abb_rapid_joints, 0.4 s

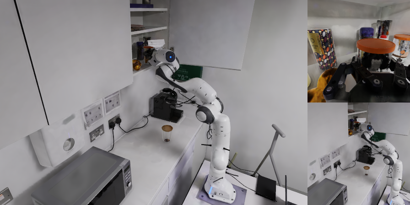R joints 9 6 -21 -59 -35 143 -145, 679 -166 767, 83 -54 -11, -54 -84 0, 72. Camera -147 1131 1071, 46 -77 -43, -86 -51 0
MoveAbsJ [8.5,6.2,-20.6,-59.4,-35.0,142.7,-145.2], vmax, fine, tool0;
g_MoveTo 72.2;

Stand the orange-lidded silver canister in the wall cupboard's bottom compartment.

MoveAbsJ [5.3,14.2,-21.2,-49.7,-31.1,143.1,-147.1], vmax, fine, tool0;
g_MoveTo 32.1;
